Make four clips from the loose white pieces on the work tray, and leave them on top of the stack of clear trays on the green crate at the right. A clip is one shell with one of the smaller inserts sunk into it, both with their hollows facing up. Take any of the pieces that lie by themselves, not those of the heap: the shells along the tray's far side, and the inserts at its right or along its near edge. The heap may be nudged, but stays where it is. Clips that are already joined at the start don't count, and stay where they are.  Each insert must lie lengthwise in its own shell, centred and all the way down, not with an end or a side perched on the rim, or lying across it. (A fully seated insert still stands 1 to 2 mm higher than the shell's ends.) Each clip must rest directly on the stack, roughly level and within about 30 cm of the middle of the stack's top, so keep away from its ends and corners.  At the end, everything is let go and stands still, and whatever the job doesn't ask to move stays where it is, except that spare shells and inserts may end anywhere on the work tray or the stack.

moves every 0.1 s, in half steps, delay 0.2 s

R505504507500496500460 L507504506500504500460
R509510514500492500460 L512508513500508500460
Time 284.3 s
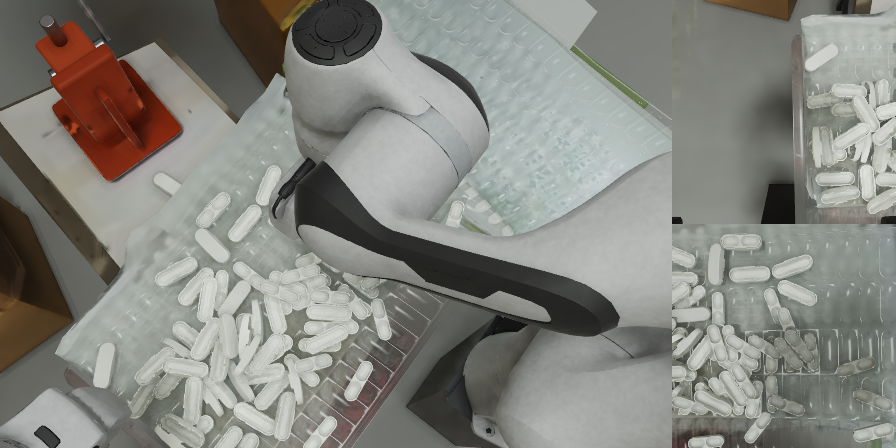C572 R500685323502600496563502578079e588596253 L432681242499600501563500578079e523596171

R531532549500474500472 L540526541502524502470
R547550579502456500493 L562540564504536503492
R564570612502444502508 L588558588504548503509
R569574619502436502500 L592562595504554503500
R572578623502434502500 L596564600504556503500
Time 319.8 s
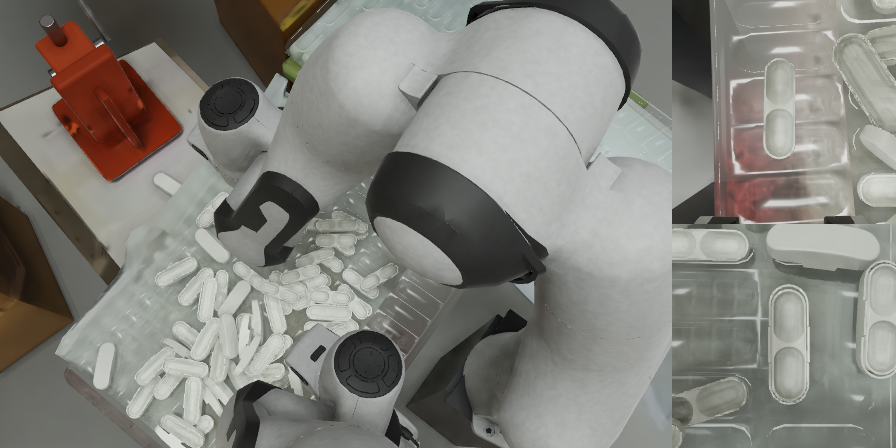C572 R471744343502600501420501560032e527604300 L502745265493599492424500566034e499595217

hold
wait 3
R493504492 L499500496
R489510485500498498500 L495500493502500498500
R472526466 L486504481507500495500
R463538453503500496500 L476506470512502492500
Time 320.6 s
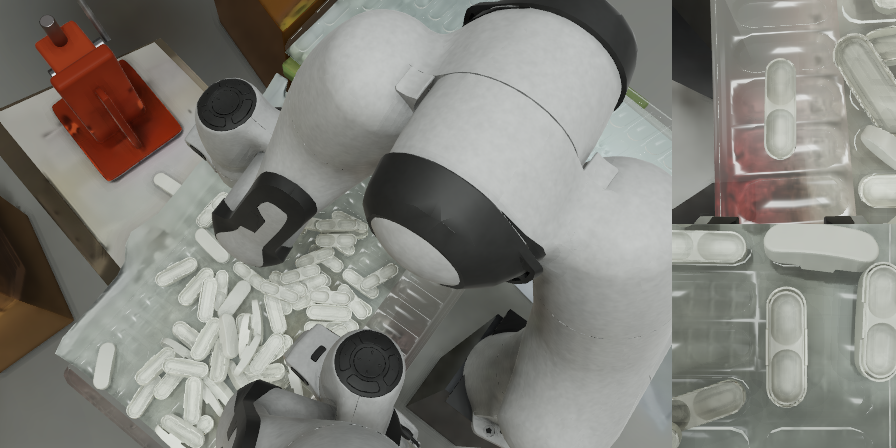C572 R470745342503600501420501560032e525604300 L502745264493599492424500565034e499595218

R471544463 L471522463508502489500
R486542481 L474534470506500491500
R500530502 L487544485505500495500
R499522504 L497542495509500498500
R498510502500500500484 L500532500
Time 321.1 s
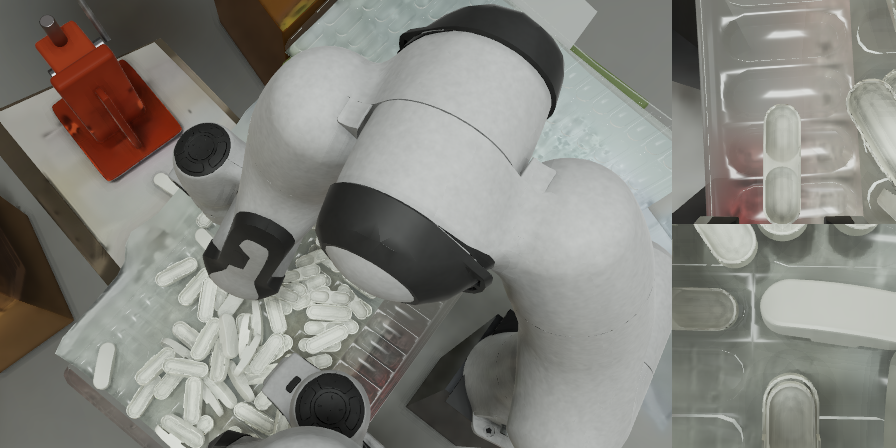C572 R464754334505600502420503560032e517609299 L496750258499600498424501565034e496597223

R498504500500500500484 L498524502
R500500500500500500493 L498510502500502500479
R500500500500500500493 L500502502500502500479
R500500500500500500493 L500498500500500500493
hold
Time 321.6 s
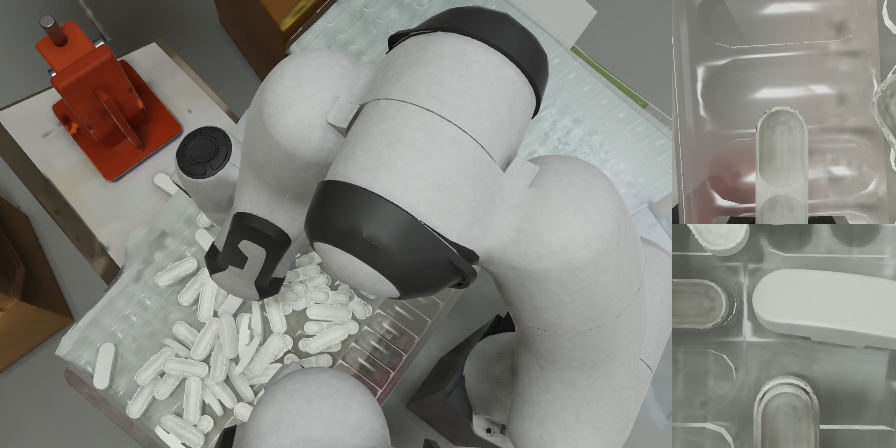C572 R464756334505600502420503560023e515611300 L496757257500600500425500566019e498604235

R500492500
R500484500
R515458507 L498490500500500500506
R529438516 L498482500
R567440541500502502490 L493454505496500499500
R592454556500504502490 L490430510492502498500
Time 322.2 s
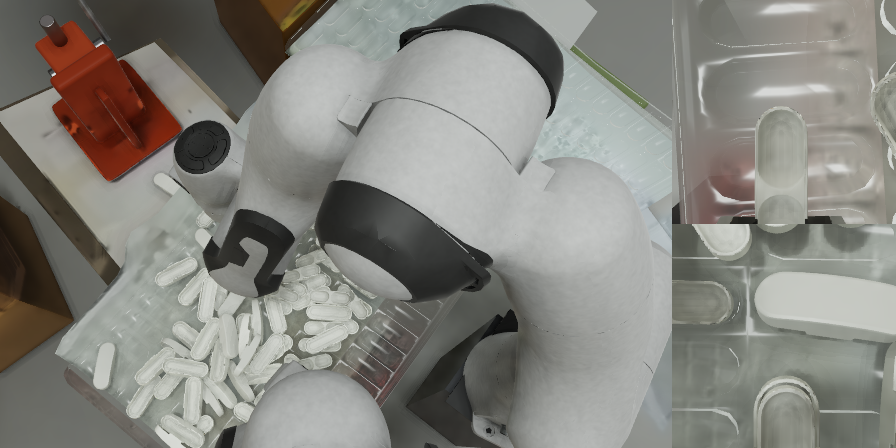C572 R465751335505600503420503560023e519609300 L496756257500600500425500566018e498602233

R614482569500504502490 L459420540503506496500
R614492571500504502490 L435428564514510493500e508470414
R614498571500504502490 L413450594517514487500e485492472
R615498573499504504490 L393456623517518485500e457504499
R615496573499504504490 L374468641516520483500e422518522
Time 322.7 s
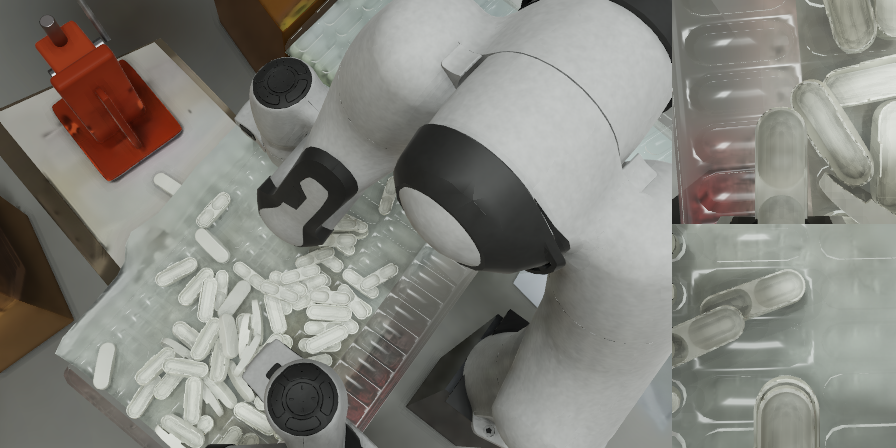C572 R487744350505600502422502563023e532601301 L492744262501600500426501567018e493594215

R615498573500504502490 L372488643514520482500e399532542
R613510573500504502490 L398506624512518484500
R611522572 L423508602509516488500
R611554576500504502490 L415498603509514488500
R609576576502504502490 L400500606507514487500
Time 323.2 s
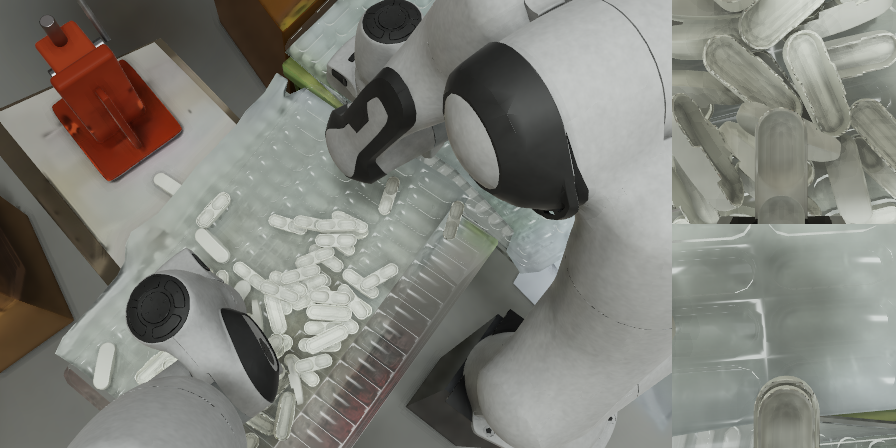C572 R521744371504600502425502566023e544602311 L464739295515598512438499579018e474600221

R596594569501504504490e539574606 L409510602507514487500
R589596564e549580598 L421512596507514487500
R558580545 L440522573504510491500
R533566529500502500490 L452532551504508493500
R502538509 L479534524
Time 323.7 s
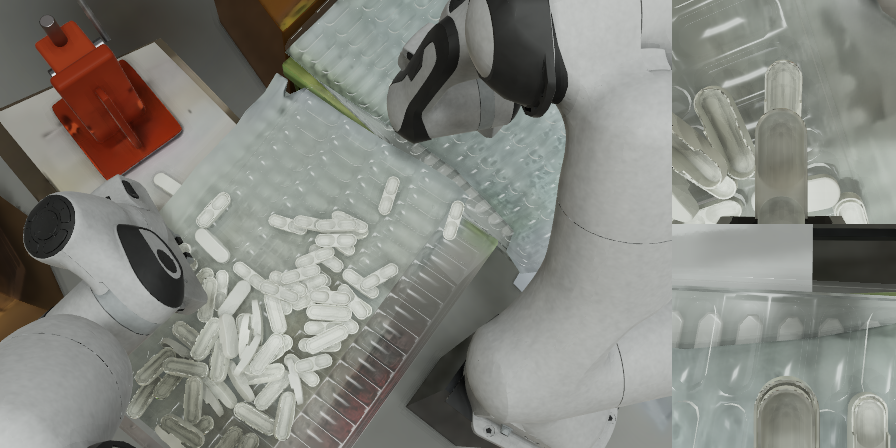C572 R548765388502600501428501569023e552617332 L442739320527595517448500585018e457613229

R499518506 L492526511e494520519
L496512499e506504511
L500504502
hold
L496502499
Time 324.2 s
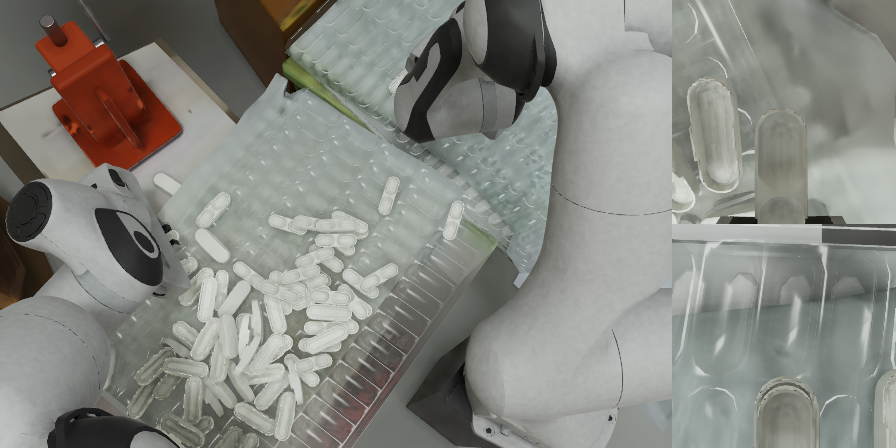C572 R551773391503600501428501569023e554624339 L438745325530594517451500587018e452620234

hold
hold
hold
hold
hold
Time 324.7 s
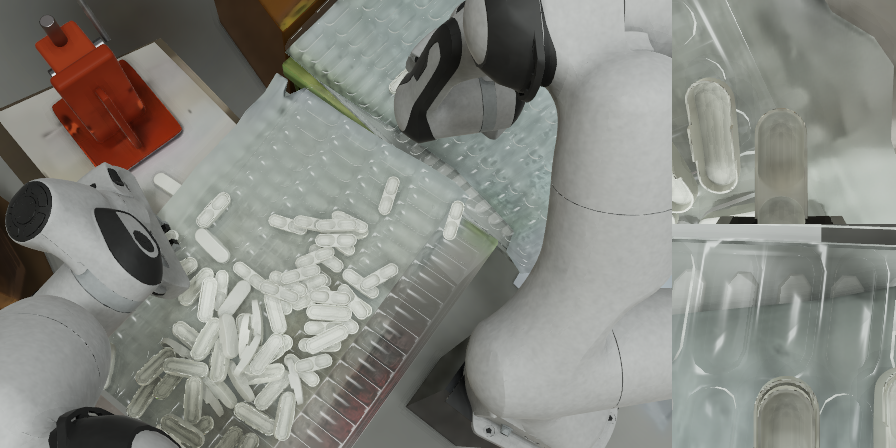C572 R551773391502600501428501570023e554625339 L437745325530594517450500587018e452620234

R500502498 L503502496
R500504500 L504502493
R500514500 L512506480
R500520502 L519508469498500498500
R500522502 L523510466
R501518504 L520512472
R502510502 L512510482
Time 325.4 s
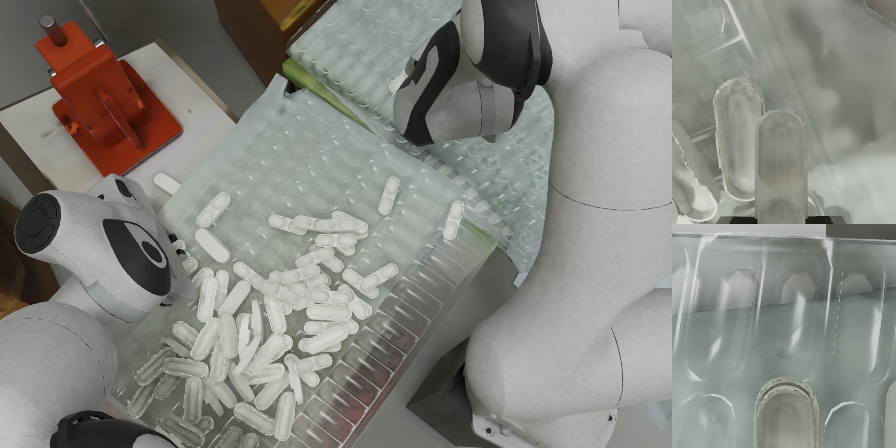C572 R551776390502600501428501570023e554626340 L440747320531594516451501587018e453619233

R502506502 L506510489
R500502502500500502514 L499506496
R500500502500500502510 L498510498
R502500502500500500509 L498512498
L498512500497500504500
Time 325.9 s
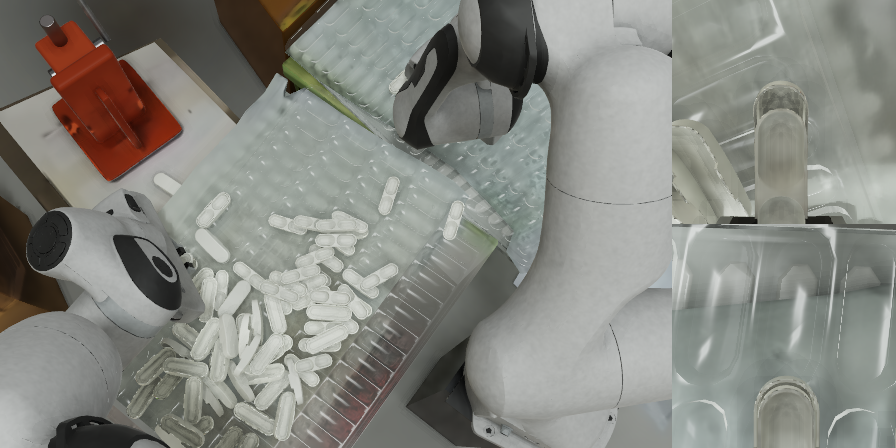C572 R551778391502600501428501570024e554629341 L442750317531594516450501587018e452619232

L498510502491500512500
L501510504487500522500
L504508503486500526500
L500508498486500526500
L493508494488500520500
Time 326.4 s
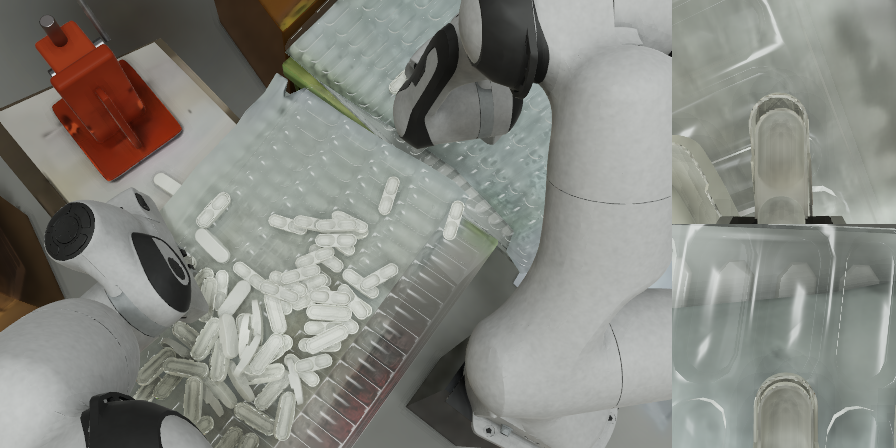C572 R551778391502600502428500569033e554629341 L442753317524597511451502587018e455620236

L495506497490500516500
L495504497494498511500
L495502497494498509500
L496500497
L496500497
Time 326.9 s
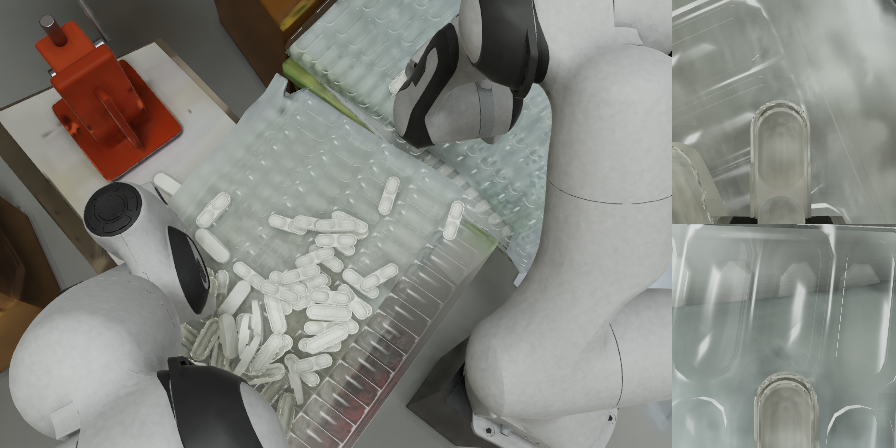C572 R551778391502600501428501570033e554629341 L442755317507600502450501587018e465619243

L496500497
hold
hold
hold
hold
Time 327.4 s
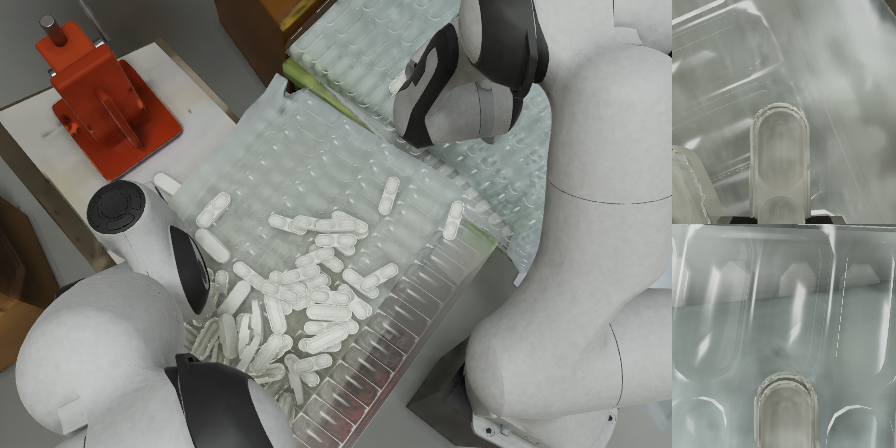C572 R551778391502600501428501570033e554629341 L441755316505600501450502587018e466619243

hold
R500492500 L500500500500500500515
R500484500 L500498500500500500515
R498450498 L502496500500500500512
R497420495 L502496500
R477388481 L500470498
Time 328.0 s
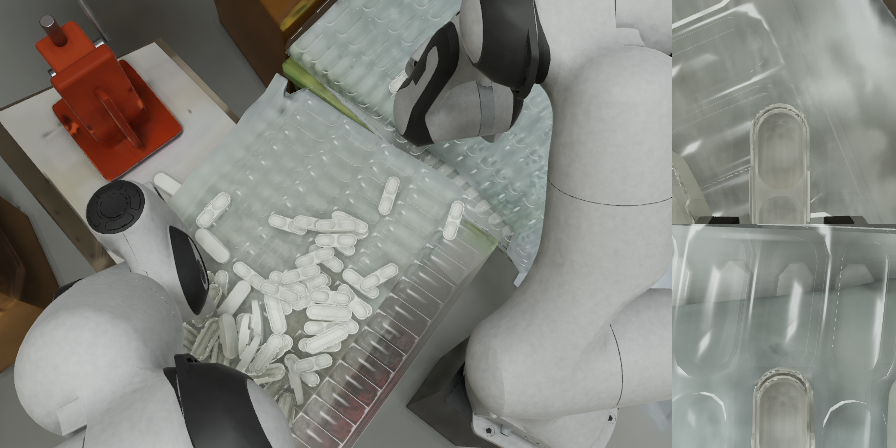C572 R551776391502600502428500570033e554626339 L441755316505600501450502587033e466618243

R460380467500502500500 L499448496
R423394439500506500500 L490412469
R403412425500508500500 L483398443500500502500
R389448417498508502500 L468406401
R390468420498508502500 L460420379499500504500
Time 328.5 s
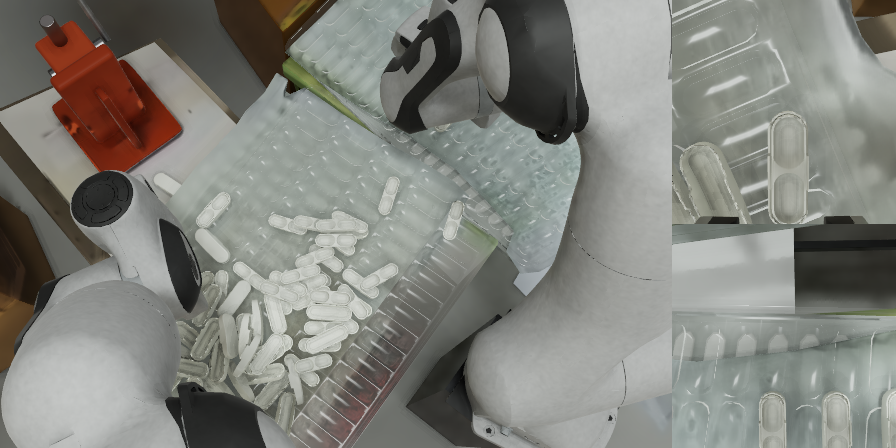C572 R539749384502600502430500571033e551607321 L439743313505600501450502587033e469611236

R392490420500510500500 L456456368
R388496419500510500500 L456476370499502504500
R386498419500508500500 L460496381
R391498424500508500500 L460500389501500504500
R390498422500508500500 L472500420
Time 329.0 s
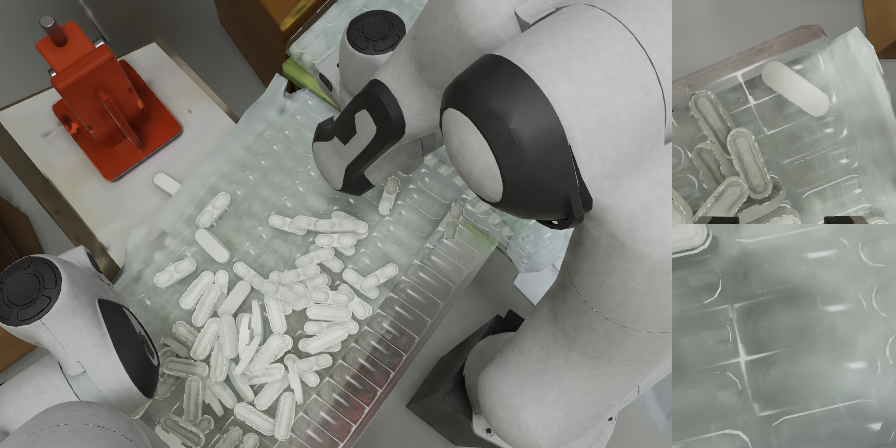C572 R509744363502600500436501577033e541600306 L428728282502600499450502587033e477597215

R388498421500508500500 L482498447
R387500423500510500500 L493498482
R387502423500510500500 L497498493
R387502423498508500500e460514486
R387500423498508500500e462516488
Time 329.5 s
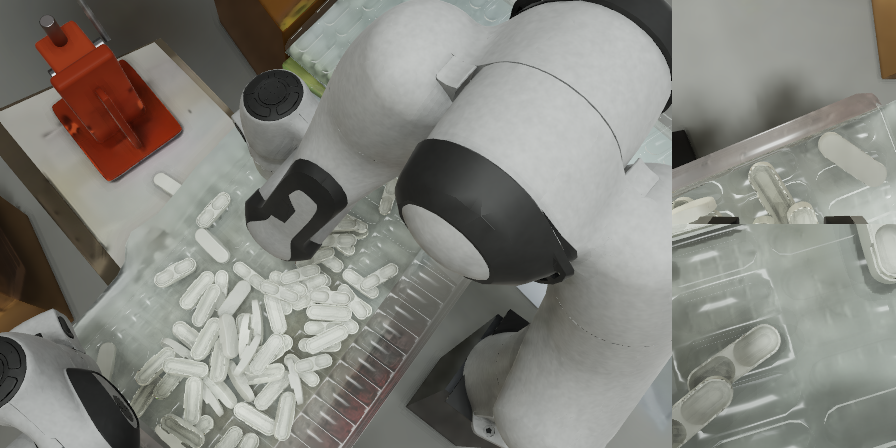C572 R480743342502600501442501582033e531601299 L422728266500600499450501587033e478594209

R394502433500508500500
R398506432500508500500
R423510447498506500500
R446510466
R476508489
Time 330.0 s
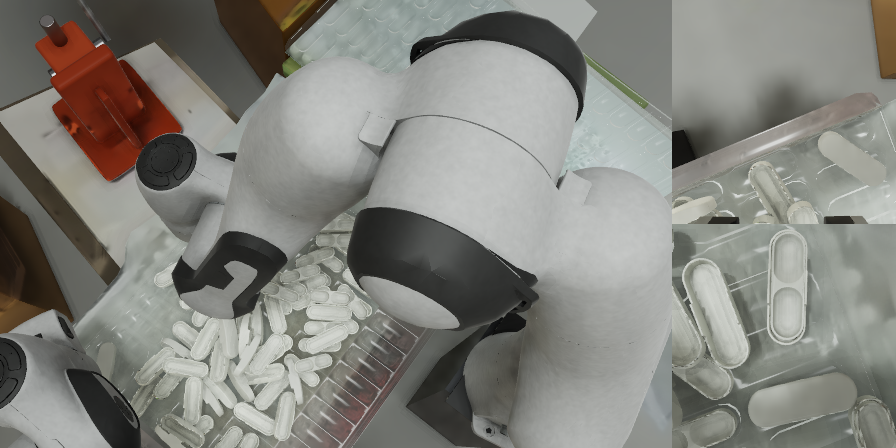C572 R452744322502600500448501585033e520605295 L423728266500600499450501587033e479594208

R489506492
R499502496
hold
hold
hold
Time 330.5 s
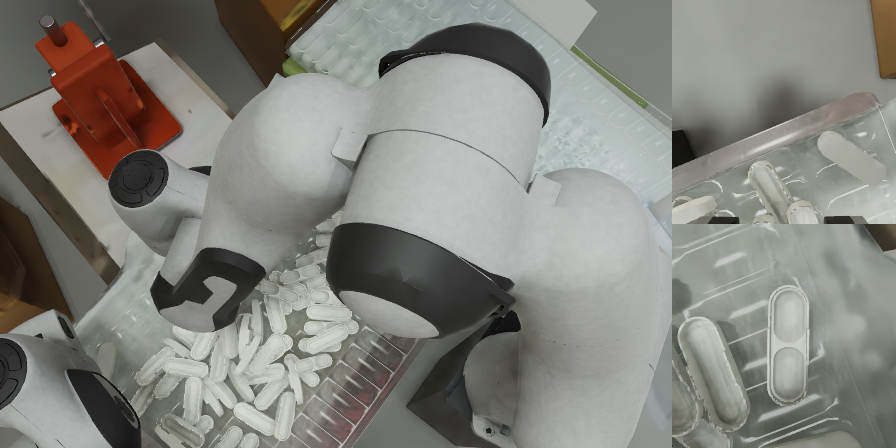C572 R447745319502600499449502586033e516608294 L423728266500600500450501587033e479594208

R489504494500502500500
R478508489
R452524476
R437538468499502496500
R448546475
R470544488
R495530503
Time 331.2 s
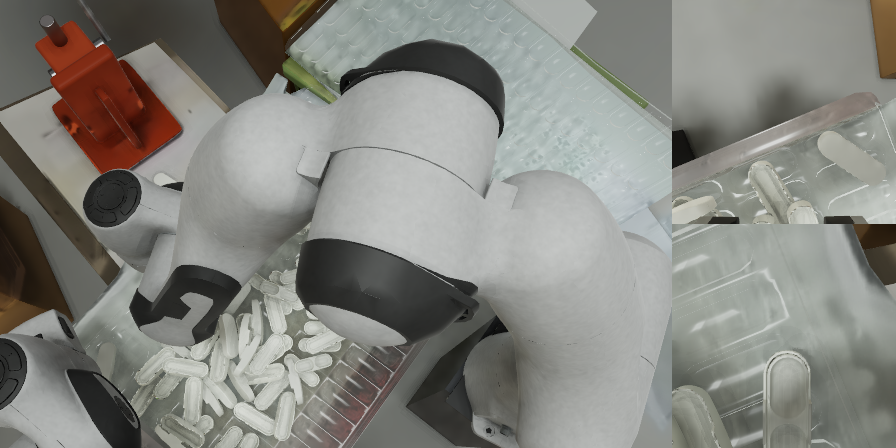C572 R438751314503600499450503586033e510613294 L423728266500600500450501587033e479594208

R498522502
R498510500502500500483
R498504500502500500483
R500500500502500500493
R500500500500500500494
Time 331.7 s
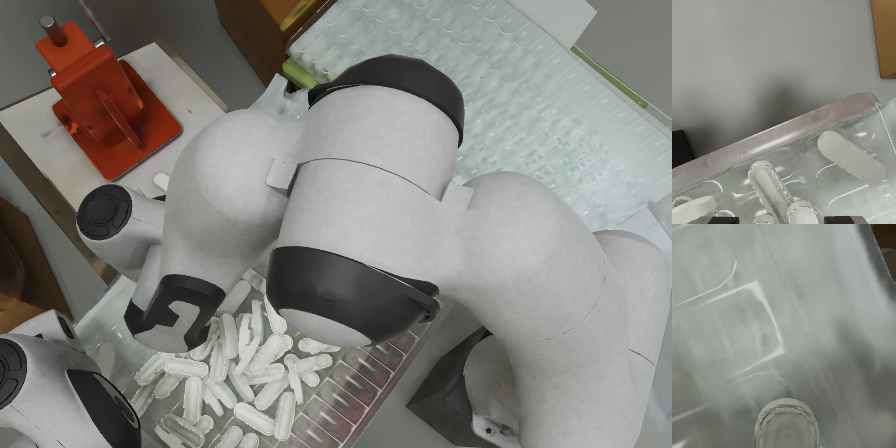C572 R435757313504600499450503587023e505618294 L423728266500600500450501587033e479594208

R500500500500500500494
R500500500500500500504
R500492500
R500484500
R515458507
R530436514500498500500
R570434535500494500500
R598450549500492500500
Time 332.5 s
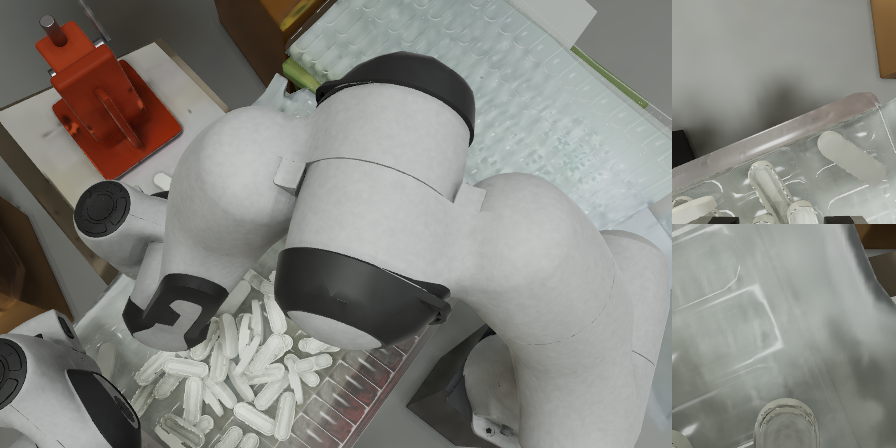C572 R437752314503600499450502587023e508615294 L423728266500600500450501587033e479594208

R622478560500492500500
R622490562500492502500
R622498560500492502500
R622498562500492502500
R622498562500492500500
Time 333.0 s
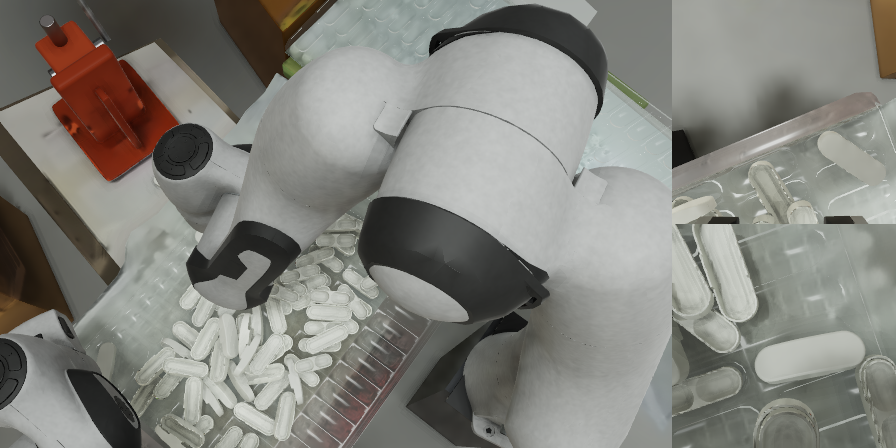C572 R460744327504600500445502584023e523604295 L423728266500600500450501587033e479594208

R621498564500492500500
R621498564502492502500
R623498565502492502500
R624498563500492500500
R621498564500490500500
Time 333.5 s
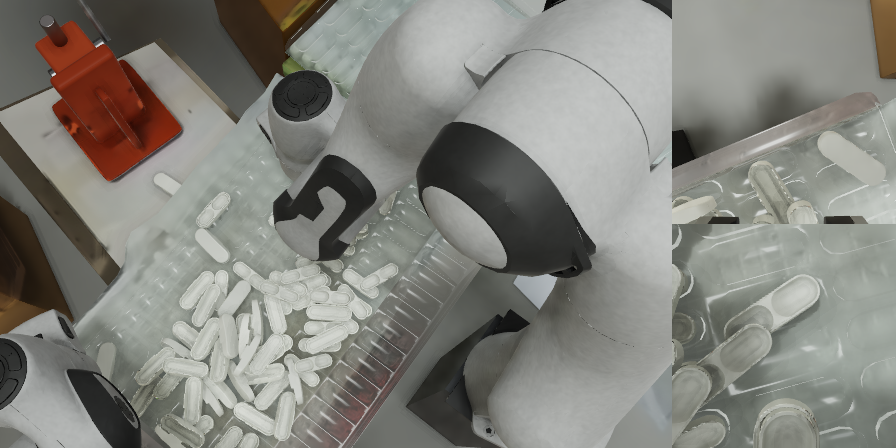C572 R495744346503600500439501579023e537599301 L423728266500600500450501587033e479594208

R621498564500490502500
R622498562502492502500
R622502562500492500500
R617508563500492500500
R617538565500492500500
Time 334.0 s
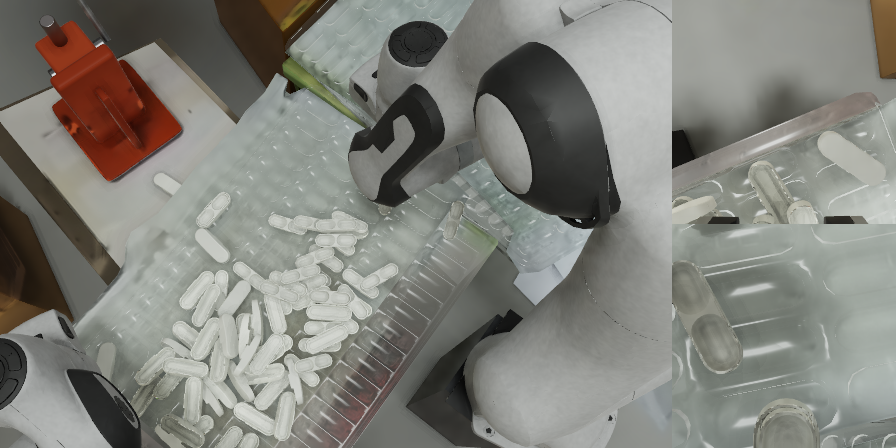C572 R528744362502600501433501575023e549599307 L423728266500600500450501587033e479594208

R615562565500492502490
R589590551500494502490
R567596543500496502490
R529596527
R513594515
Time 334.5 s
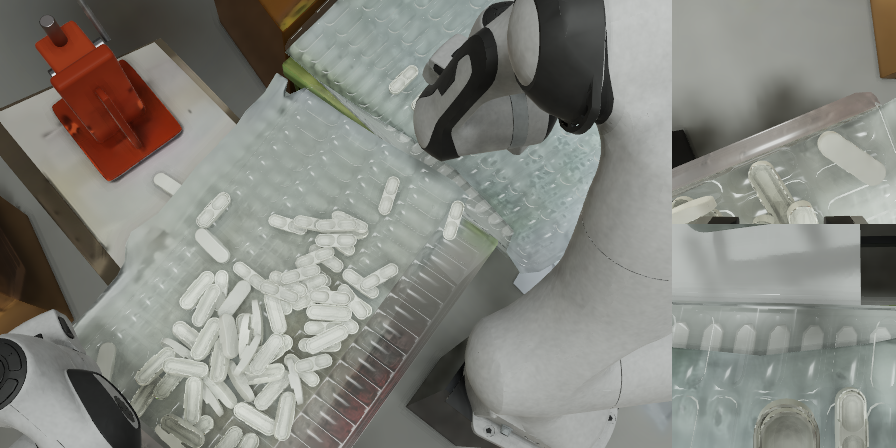C572 R555755376502600501429501571023e558607322 L423728266500600500450501587033e479594208

R503574507
R499558504
R499530504
R500514502
R500502502502498500514
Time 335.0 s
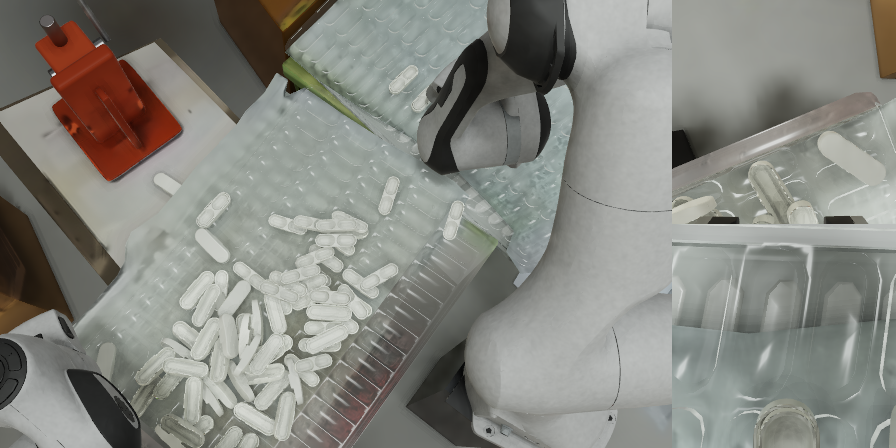C572 R559776379502600501428501570023e559625339 L423728266500600500450501587033e479594208

R500500502500498500510
R500498500500500500509
hold
R502478500
R502458500
